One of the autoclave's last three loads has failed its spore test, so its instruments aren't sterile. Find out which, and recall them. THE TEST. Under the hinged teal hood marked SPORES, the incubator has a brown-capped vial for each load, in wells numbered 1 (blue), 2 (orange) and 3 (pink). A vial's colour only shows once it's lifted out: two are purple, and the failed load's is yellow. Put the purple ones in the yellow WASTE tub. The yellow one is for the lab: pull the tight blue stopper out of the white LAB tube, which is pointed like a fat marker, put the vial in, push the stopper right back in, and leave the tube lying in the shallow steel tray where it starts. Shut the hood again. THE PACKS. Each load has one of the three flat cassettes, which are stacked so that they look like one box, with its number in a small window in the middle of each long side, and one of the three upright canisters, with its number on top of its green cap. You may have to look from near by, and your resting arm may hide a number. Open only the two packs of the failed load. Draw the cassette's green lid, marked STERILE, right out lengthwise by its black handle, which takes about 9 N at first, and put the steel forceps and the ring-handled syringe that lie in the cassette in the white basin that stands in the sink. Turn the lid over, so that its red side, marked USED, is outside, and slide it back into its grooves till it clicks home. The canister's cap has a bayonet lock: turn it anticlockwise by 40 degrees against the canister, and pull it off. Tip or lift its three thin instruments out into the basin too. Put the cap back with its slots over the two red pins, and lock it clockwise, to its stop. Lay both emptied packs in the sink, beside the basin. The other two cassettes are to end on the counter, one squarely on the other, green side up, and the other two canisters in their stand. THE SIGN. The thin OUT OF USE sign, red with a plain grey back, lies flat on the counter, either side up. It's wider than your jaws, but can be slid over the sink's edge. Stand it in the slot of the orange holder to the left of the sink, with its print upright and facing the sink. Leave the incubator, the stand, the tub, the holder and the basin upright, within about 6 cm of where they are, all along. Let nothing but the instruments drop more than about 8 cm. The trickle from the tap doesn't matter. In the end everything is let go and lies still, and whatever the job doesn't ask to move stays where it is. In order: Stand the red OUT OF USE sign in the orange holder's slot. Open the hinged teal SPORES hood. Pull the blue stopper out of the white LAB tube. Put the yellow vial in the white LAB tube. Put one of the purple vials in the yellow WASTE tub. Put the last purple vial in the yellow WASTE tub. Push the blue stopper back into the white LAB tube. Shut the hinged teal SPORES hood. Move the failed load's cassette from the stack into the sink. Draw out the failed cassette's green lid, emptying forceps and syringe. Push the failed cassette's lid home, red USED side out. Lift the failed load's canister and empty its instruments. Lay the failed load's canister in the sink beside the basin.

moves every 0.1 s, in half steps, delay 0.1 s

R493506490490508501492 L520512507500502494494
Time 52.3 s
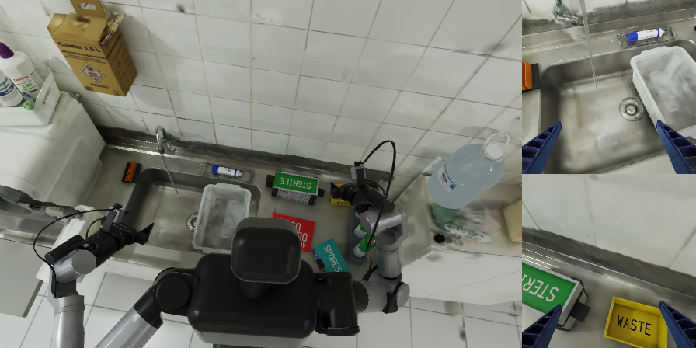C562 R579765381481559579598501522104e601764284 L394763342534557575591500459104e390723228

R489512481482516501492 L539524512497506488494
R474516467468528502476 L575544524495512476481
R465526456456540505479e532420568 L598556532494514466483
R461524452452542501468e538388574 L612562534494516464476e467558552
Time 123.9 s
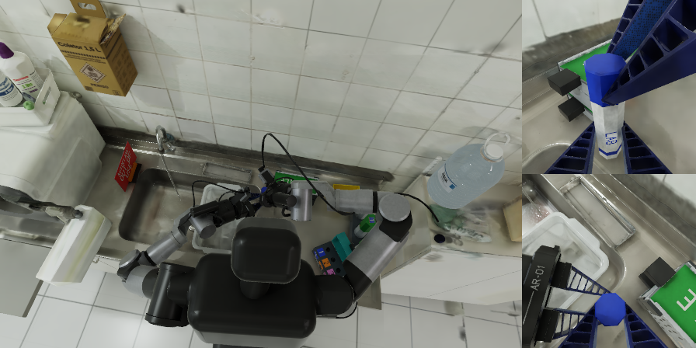C562 R502779374458576549576501565027e591705324 L506792374584528547549500413028e398772297

R510518493 L508482498
R510518495 L508482498
R510518495 L508482498
R510516495 L508482498
R510516495 L508480500
R510516495 L508480500
R510516495 L508480500
R510506495 L508480500
R510494495 L508480500
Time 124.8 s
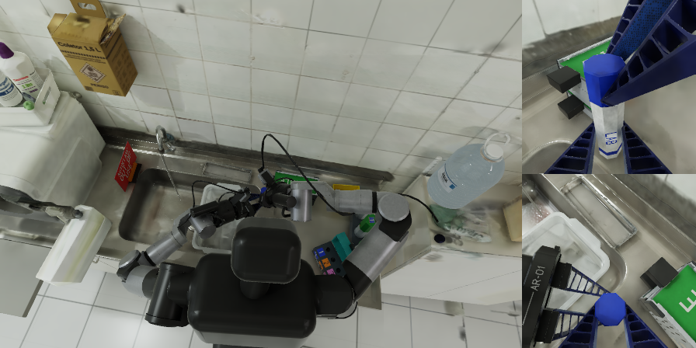C562 R502780374458576549576501565027e591705324 L506793374584528547549499413028e398772297

R510486495 L508482500
R506486498 L504488502
R504494498498500498514
R502500498498500500514
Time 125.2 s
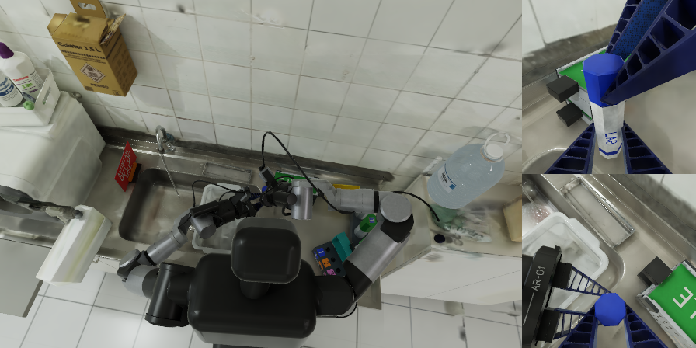C562 R503777373459577548576501565028e591703323 L507790374585525546548500412028e398772297

R502502500498500500510 L498510500
L496516498
L496514498
L496508500
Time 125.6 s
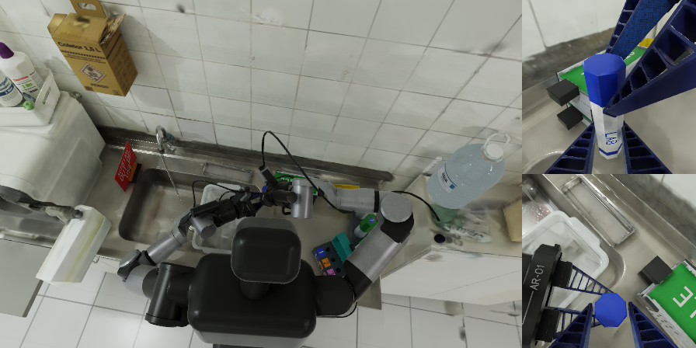C562 R503777373459578547576501565039e591703323 L507789374585525547548500412028e398772297

L498504500
R507482490
R515464483
R550460467495486490500
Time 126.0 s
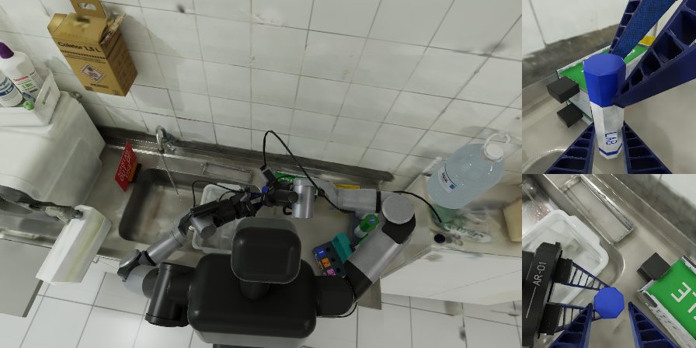C562 R505775372459578547577502564039e593702321 L507790374585526546548500412028e398772297

R585468451487472479500
R607482452482464473489
R612492458480460469489e534504460
R616500457478462467485e524510473 L488502503490494501490
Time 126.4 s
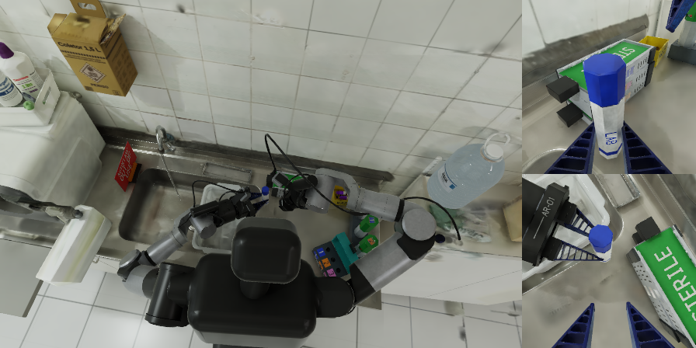C562 R523771362464589529559498581032e601697311 L507790374585526546548500412028e398773297

R614500453476462469491 L476502505480486501490
R616502453476460469487 L460498508466474500490
R616502453478460469491 L447498511452464499490
R617502451476460467490 L439498514448460499490
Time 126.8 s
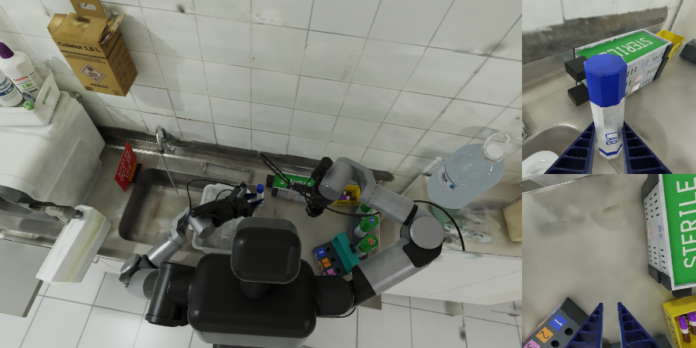C562 R548771351482598504531502595015e604698307 L500792375577537551561482422028e400775295

R617502449476460467494 L437496514448460499490
R611504448480468473500 L437496516448460501490
R609508444485474479500 L439496518448460501490e521494549
R589518445491486488500 L443496519448460499490e525490557
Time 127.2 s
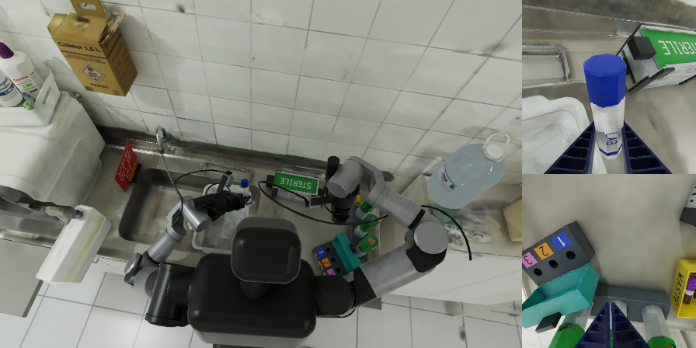C562 R572772340505599487506513599005e607697302 L486793377560560552580457458028e403775299

R569526450 L445498523448458497490
R538540470 L452498531452454497490
R515550485 L458500534454452495490
R491540486 L468502542456450493490
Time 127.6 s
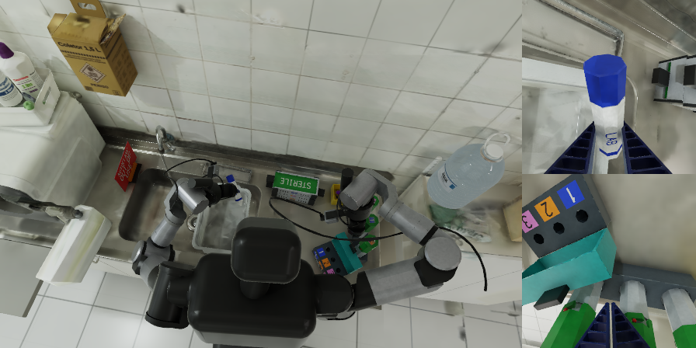C562 R584778333509599485503514599005e611698293 L474794382546578543585447505028e408772311

R477526483496498498500 L473504548457448492490e513458559
R457502476494496496500 L481502553459446490490e511452557
R444486469492496494500 L481504559463444492490
R436486468490494495500 L487506557463444490490
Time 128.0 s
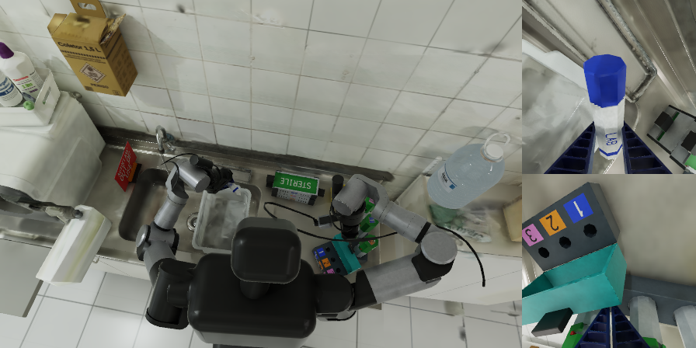C562 R578782329511598482504518598004e610699297 L469795391536587533569451554028e412764323

R436494468488496495500 L489506557463444490490
R438508465488496495500 L487504555465446490490e523444549
R442520467488494493500 L491504551467448490490e521438547
R454528471490494495500 L486516543476462495490
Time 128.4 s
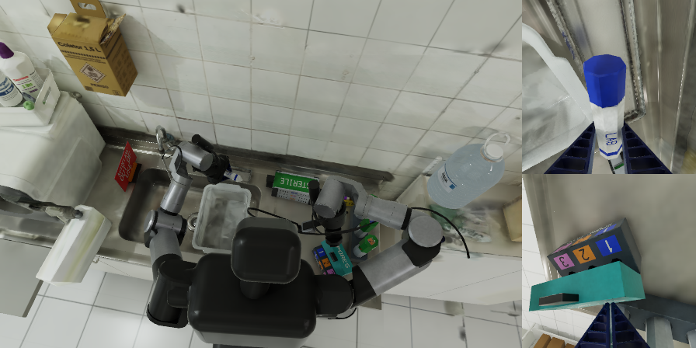C562 R565782322515595474503526597004e604700308 L466797403531592523536467587028e419756332

R465530478490496497500 L496524532482476495490
R479526483492498496500 L501536520490486497490
R485520491 L503540514498494500490
R490516495496498498500 L504538508
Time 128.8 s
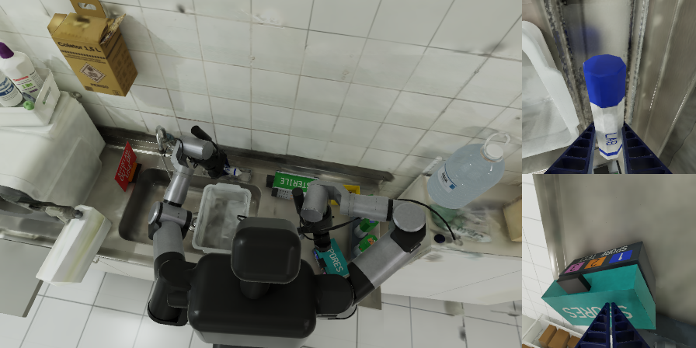C562 R559787318518593469502531595004e599704317 L465802409530594518520475595028e423751337

R490516493 L504532506e502496502
R496488498 L502516504498502500514e498492504
R498464498e497468490 L496504502500500500510
R490448539506502502506e488460497 L494484498500500500507
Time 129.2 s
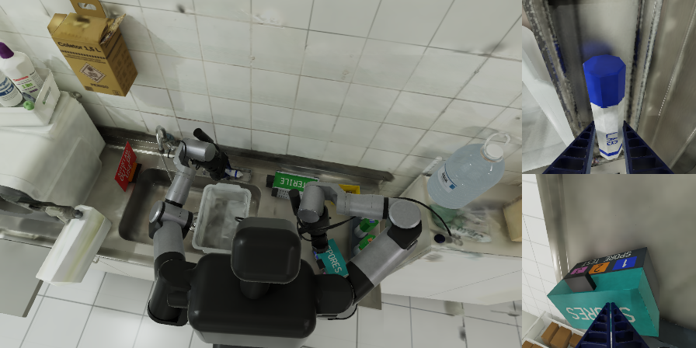C562 R557787316519592467502534594003e596704319 L466807410529594518521476595033e424750337

R478448577512506501506 L490468495
R464472606516508501522 L486448493
R457494619518508503520 L483436491
R457504623516510503530 L488450495
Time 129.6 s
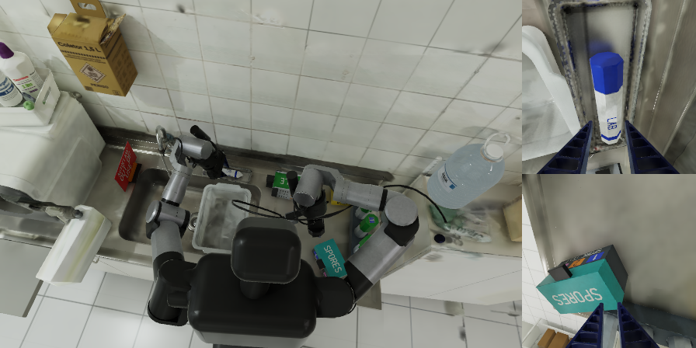C562 R552779333517595474505525597021e591699322 L463800408529594517520477595037e421749337

R457504625516510503521 L494466498
R457504623516510503531 L498484498e480482501
R457504623518510503521 L500492502e480482499
R457504621516510503530
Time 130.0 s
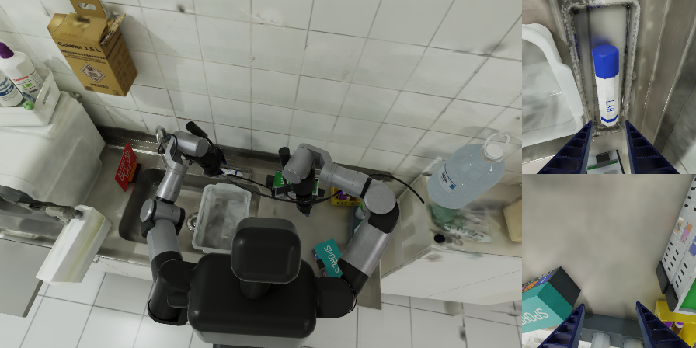C562 R543780358513598485511514598060e579702330 L461794407530594517520476595037e418746337

R459504619516510503520
R468502600514510501521e429506524
R474502578510508501512
R479500561508506502514
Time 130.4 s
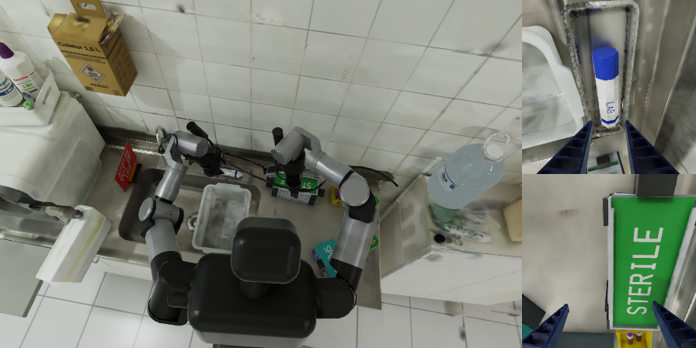C562 R535781380511599494517504598092e565704336 L461794407529594517521476595037e417745337

R483500553508504502509 Le486490499
R490500531506502500505 Le486490499
R497500510
hold
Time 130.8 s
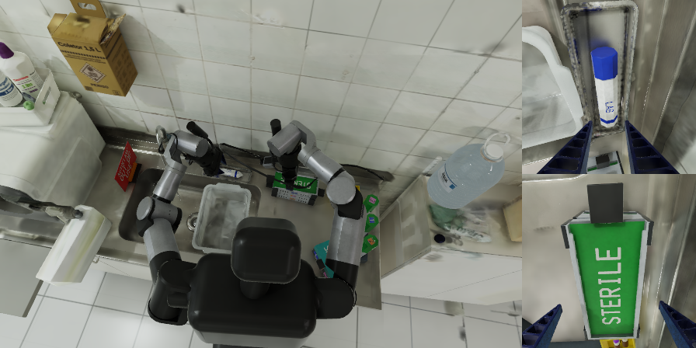C562 R533782389510599498519500598103e558706338 L461794408529594518520476595037e416744337

L502502498
hold
hold
hold
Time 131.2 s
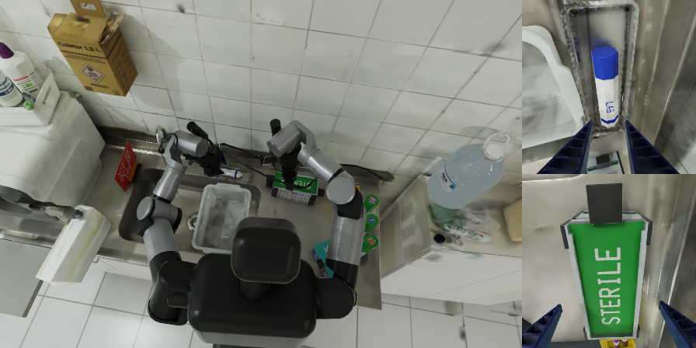C562 R533782389510599498519500598103e557706338 L461794407529594517521476595037e416744337

hold
hold
R500516500
R498532500500498500500
R500546496
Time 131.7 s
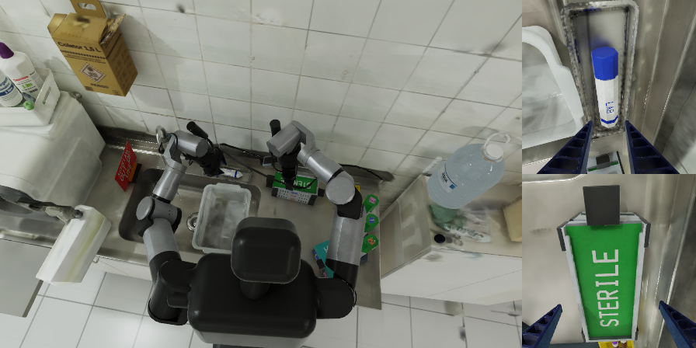C562 R533783389510599499519499598103e557707338 L461794408529594517521476595037e416743337

R502550496
R504542496
R502530494
R500516496498500500460
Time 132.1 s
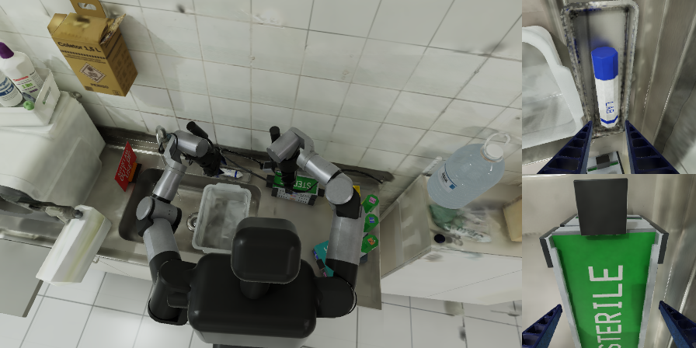C562 R533792389510599499519499598103e558711339 L461794408529594517521476595037e416743337

R500508496498498500460
R502502498500500500471
R502502498500500500481
R502502498498500500481
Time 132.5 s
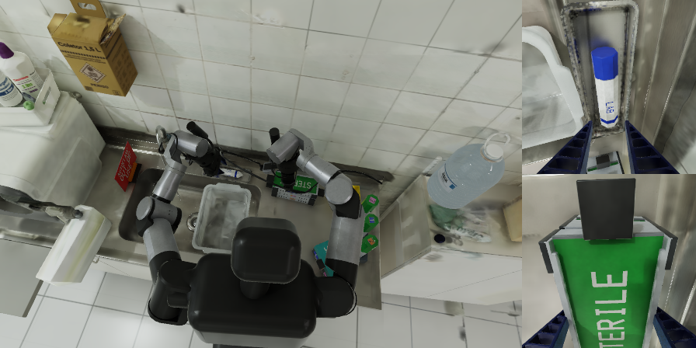C562 R533793389510599499518499598080e558711339 L461794408529594517521476595037e416743337

R502502498498500500481
hold
hold
hold
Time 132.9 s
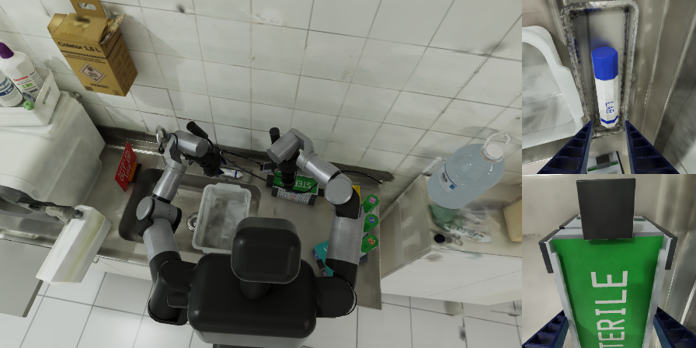C562 R533793389510599498518500598080e558711339 L461794408529594517521476595037e415744337

R500480498 L504494492510510499507
R500458498 L505488486518520497507
R495440482504524504490 L509482473534538496515
R492438462506548508490 L512474465546550497512
R491458442505560510490 L513472455548556499507
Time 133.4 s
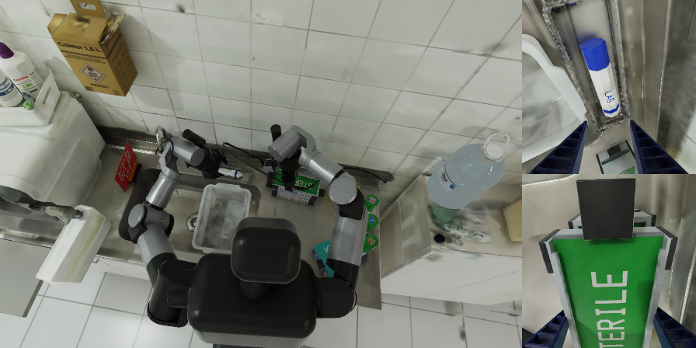C562 R533786385509600498532499595080e561707337 L463791404536589528538459583050e407748331

R488474437507568510490 L513470451550556499500
R485482441506570508490 L511470445550556501500
R481482447506570508490 L511472439548556503500
R478486459506572506490 L511470439548554503517
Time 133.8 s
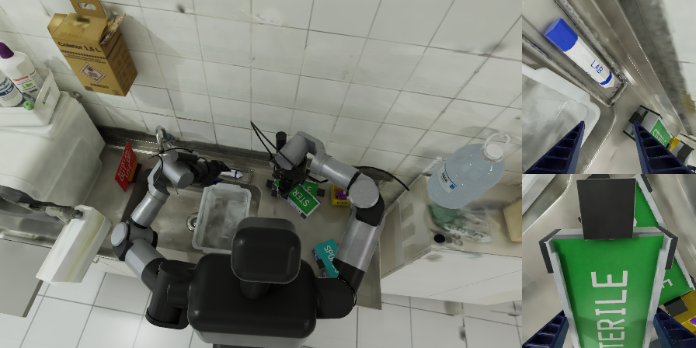C562 R531781373502600499577499564080e572702333 L465784394551576541565435540053e395753318

R478488467504574502490e518496493 L510472437548552505517
R474488473502576502490e508500498 L510472437548554505510
R473488478502576502490 L511470439548554503500
R471490480504576502490 L507470446548554501518
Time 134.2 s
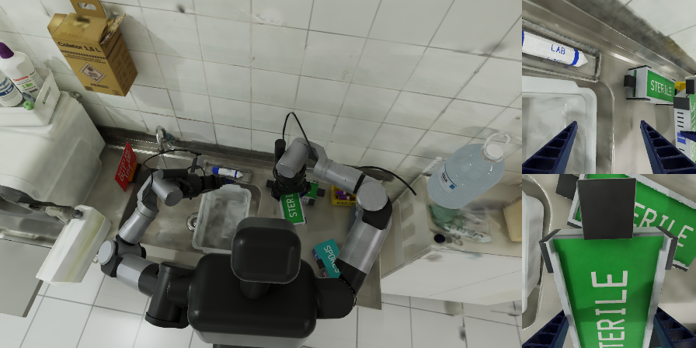C562 R527780366501600501599499510080e576700331 L468778382566562542573433485070e387756305

R473490480504576500490 L509472445548554501517
R473488478502576500490 L509472449548552501510
R471488478502578500490e498496500 L511470447546554499500
R457484482498576500490e482504509 L509470447546554501500
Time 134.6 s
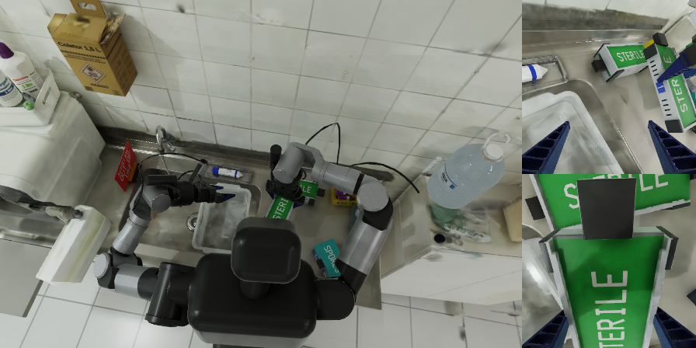C562 R521779361502600502587499451080e574697331 L471771370581549531556449435086e385759297

R443482487494572500490 L507472452546554501500
R424476494490570501490 L507474456542548500514
R416472501488570499490 L508476463536542500514
R422474504488562501490 L505484474524528501512
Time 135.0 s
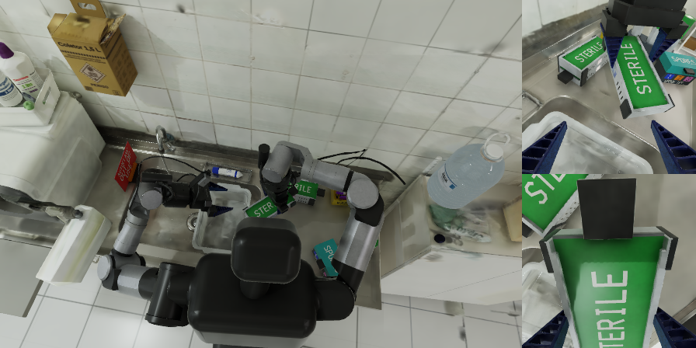C562 R509776358503600493548493412080e567697333 L473766360590542513525476406095e387761297

R432476506490550501490e449516515 L503488484516518499505
R454482505494534500490e467518512 L502496492508508500500
R464486502496520504490
R484490503498510502490
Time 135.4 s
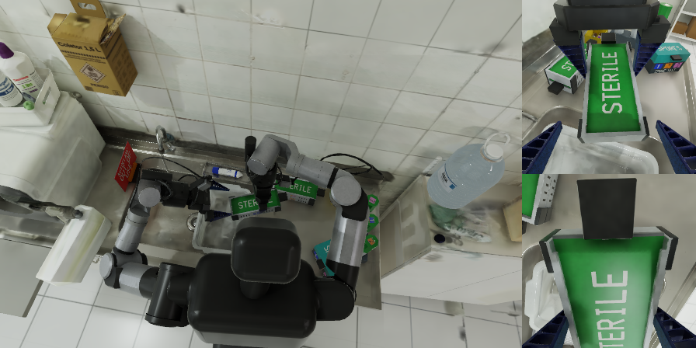C562 R497773358500599487517487402080e557699336 L473764357591541507514486402102e388761299

R492492500
R496492500
R494494500
R494494500
R496492500
R496494500
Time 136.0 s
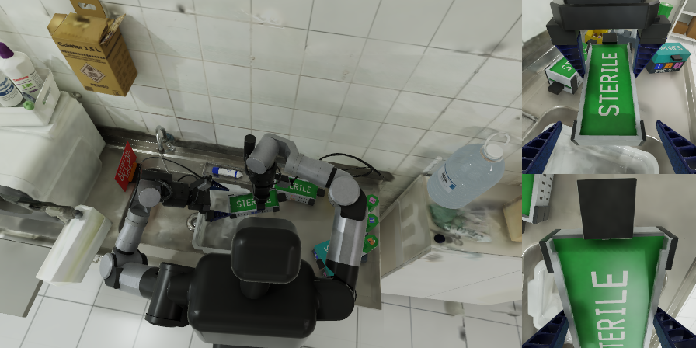C562 R496772358499599486514486402080e556699336 L473764357591541507514486402102e388761299

hold
hold
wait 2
L516508501
L532518504
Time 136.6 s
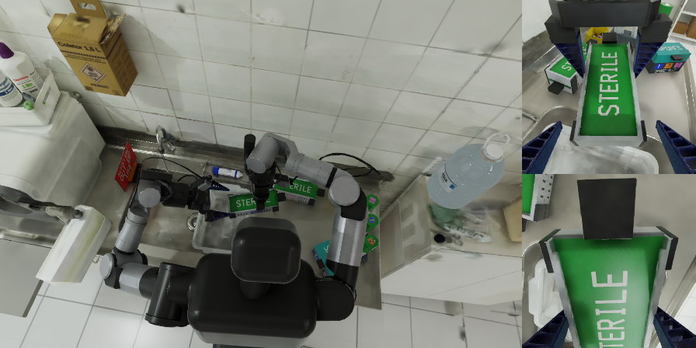C562 R496772359499599486514486402080e556699336 L474764357591541508514486402102e389762299

L550524501500504498500
L560526503
L562526502
L558524501
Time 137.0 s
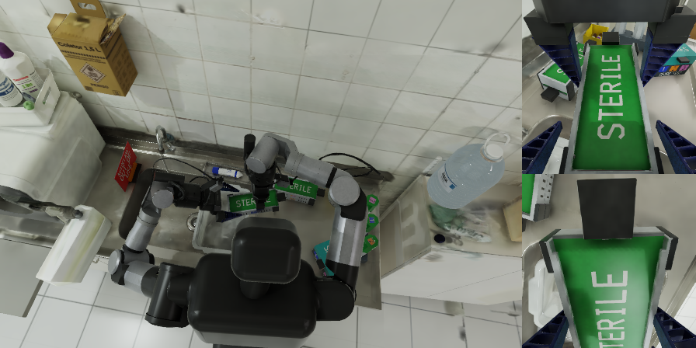C562 R496772359499599486514486402080e556699336 L484769358591541507514486402102e393765302

L544518499
L530510500
L514504501500500500460
L506502500500500500460
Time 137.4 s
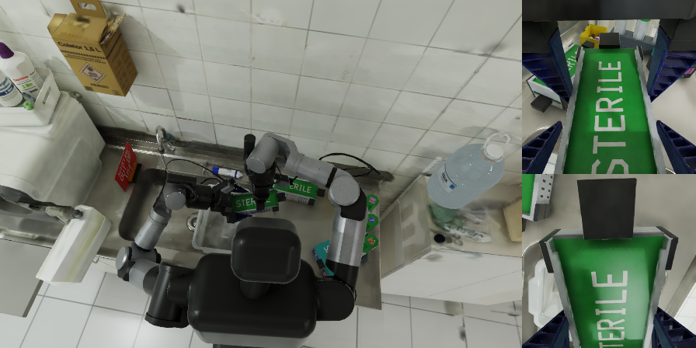C562 R496772359499599486514486402080e556699336 L491773358591541507513486402096e397768304

R500500500500500500521e500510504 L502500498500500500471
R500500500500500500521e500510504 L500500500500500500481
R500504500500500500516 L500500500500500500481
R504506502 L502498500500500500481
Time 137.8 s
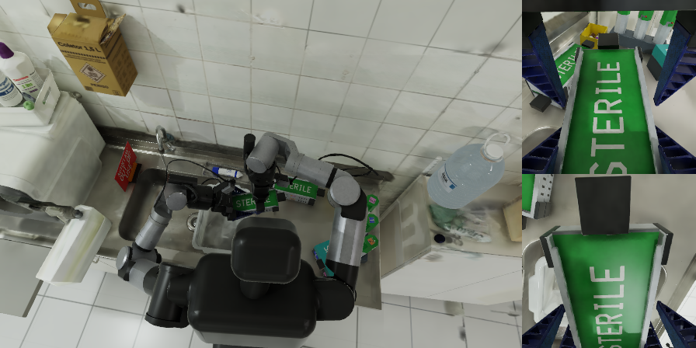C562 R495771358498599486514487402099e556700336 L492773358591541507514486402080e397768304

R502502500
hold
hold
R502480504
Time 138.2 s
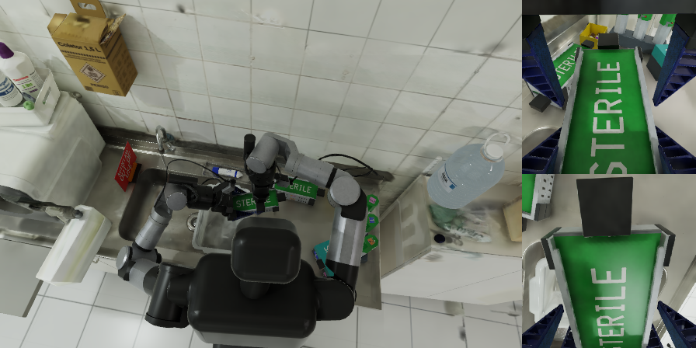C562 R496771359498599486514487402100e557700336 L492773358591541507513486402080e397768304

R503458510
R519428517491518515488
R537412516482536529488
R557414521476552539470
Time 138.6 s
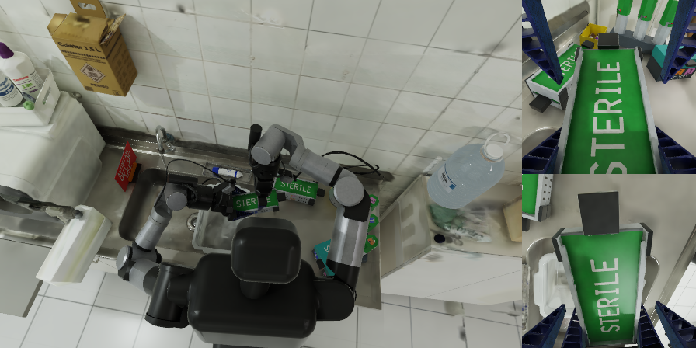C562 R498761360491598481507482402092e561698335 L492773358591541507513486402080e397768304

R561424515474556544476
R563436514483546549477
R555444509495534552488
R532476504523500545492 L494494498500500498490
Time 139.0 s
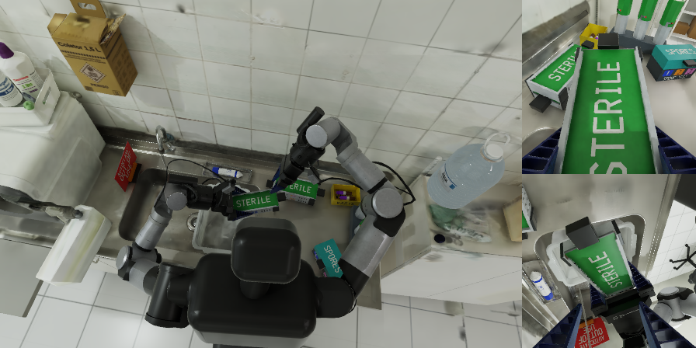C562 R510745363451585478482466408059e584700327 L492773358591541507514486402080e397768304

R512504499550472535500 L488490499498500496490
R502514492556464533495 L480486497496502494490
R504514494556464533500 L474484495496500492490
R504514494556464533495 L470480496496498492490
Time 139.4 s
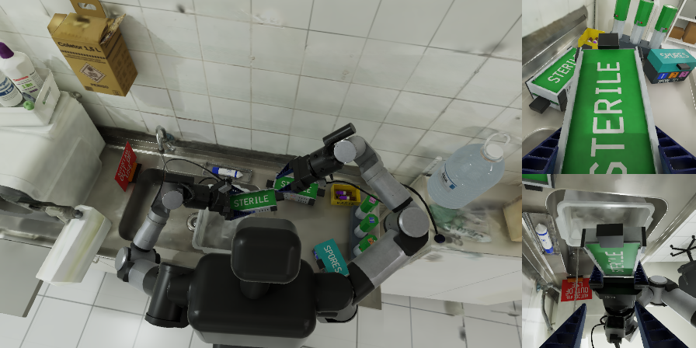C562 R513745364431572494507498400051e600707316 L489770357592538505512484402080e396768303

R504514494556466533500 L472480494496500492490
R504514496556466533495e526564470 L472480496496500492490
R504514496556466535500e517572481 L470482496494500492490
R504512498556466535495 L476486497496500492490
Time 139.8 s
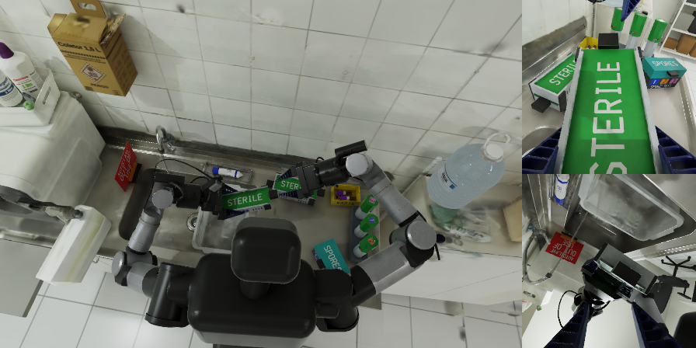C562 R513748362416554500529545415045e607718309 L484765356595532504511480403080e394768300

R506512502554466535500 L482490499498500494490
R504510500554466533500 L490496499
R504510502552468533500 L496500498
R504506502540476526500
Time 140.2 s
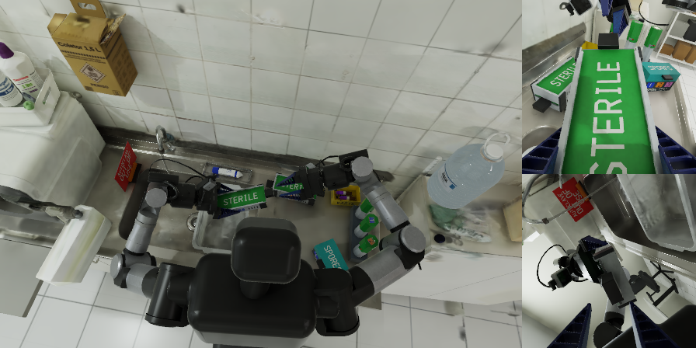C562 R514750361406533494531582452042e605732310 L481763356596529504510478403080e394767299

R504504504527484518500
R504502502525486517495
R504504502525486517495
R504504502515492509500
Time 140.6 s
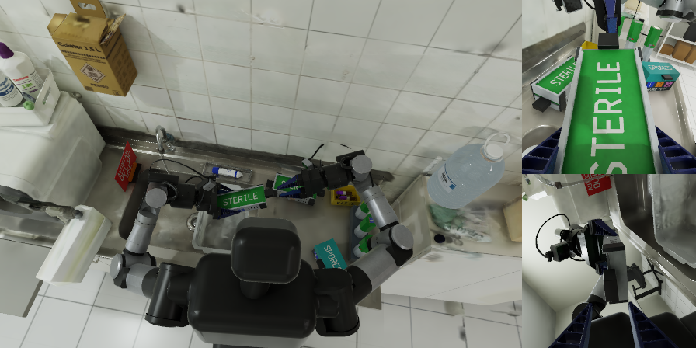C562 R514752361403521486523594477039e600740313 L481763356596529504510478403080e394768299

R502500504
hold
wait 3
R484504499
R466506494
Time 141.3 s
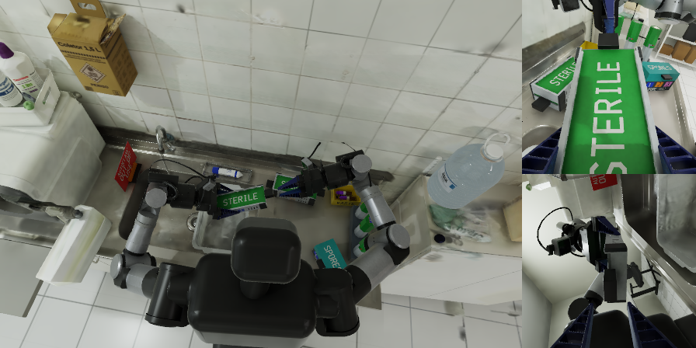C562 R514752361403519486521596481037e599742314 L481763356596529504510478403080e394768299

R455508489500500500495
R455510489500500500495
R463510490498500500493
R469508492498498500495
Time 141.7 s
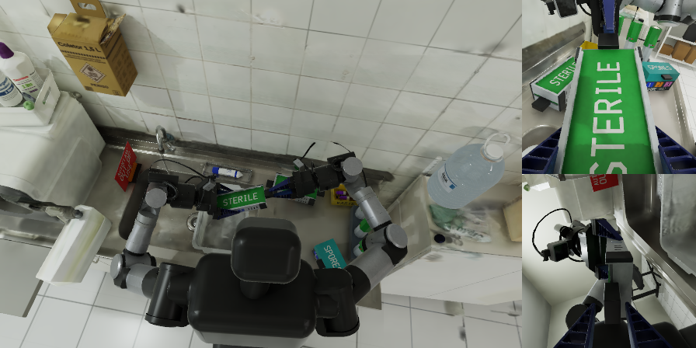C562 R506753360403519486521596481032e598744314 L481763356596529504510478403080e394768299

R484506495500498500476
R494500496500500500478
R498500498500500500489
R500500500500500500491
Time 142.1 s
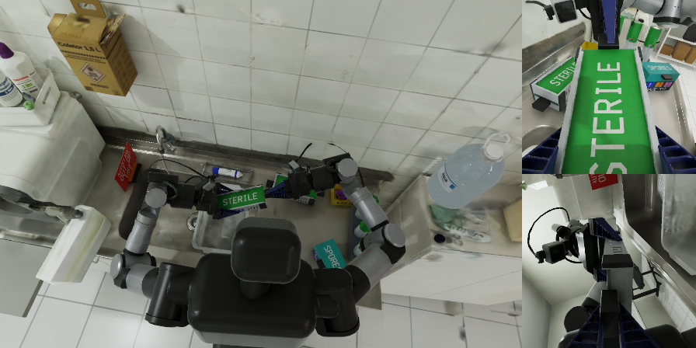C562 R503754359403519486521596481016e597744315 L481763356596529504510478403080e394768299

R500500500500500500491
R500498500500500502491
R506498500 L498502500
R512496501 L494502498
R516496503 L492502500
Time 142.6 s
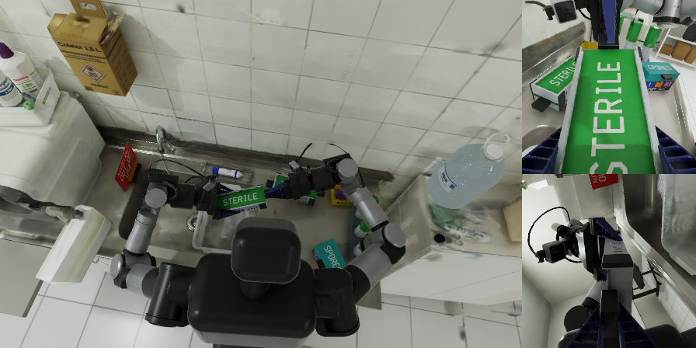C562 R503754359403518485521596481016e597745315 L481763355596529503510478403080e394768299

R518494505 L492502502
R516496507 L492502502
R515500509 L490504505
R515500509 L490506505
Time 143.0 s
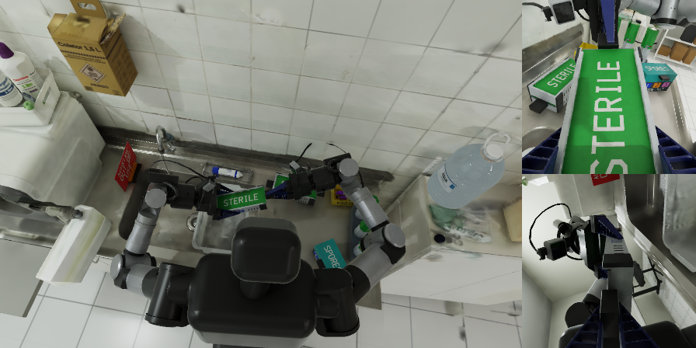C562 R504754358403518484520596481016e597745315 L481763355596528503509478403080e394768299

R515500511 L490506507
R515500511 L490504507
R515500511 L490504507
R513500511 L490506507
R513500511 L488506507
R515500511 L488506507
R517500511 L490506507
R519500511 L490506507
R521500511 L488506507
R521498513 L488506507
R519500513 L488506507
R519500513 L488506507
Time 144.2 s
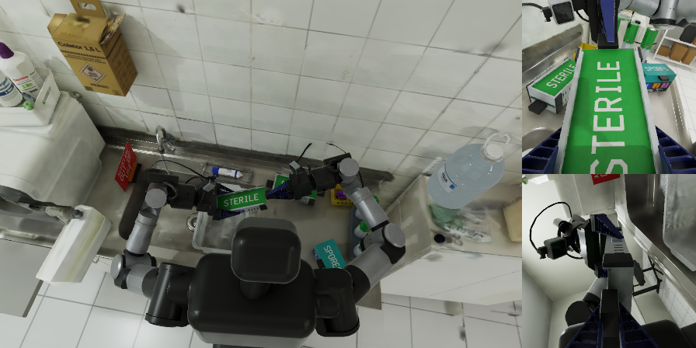C562 R504753358403517483520596481016e597745315 L481763355596528502509478403080e394768299

R519500513 L488506507
R519500513 L488506507
R519500513 L488506507
R519500513 L488506507
R519500513 L488506507
R517500513 L488506507
R517500513 L488506507
R500500500500500500490 L488506507
L488506507
R500500502 L488506507
R500500502 L490506507
